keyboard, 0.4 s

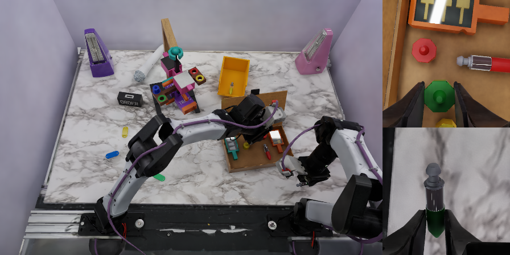R 394 866 300, -21 95 -24, -23 20 95, 13. L 258 871 472, 75 63 22, 30 -2 -95, 22. Camera 936, 1 87 50, 100 -1 0

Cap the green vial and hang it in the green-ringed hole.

R> a26 r20 w22 i8 e4 j6 x13 L> a46 r28 s16 i1 q6 l5 x12
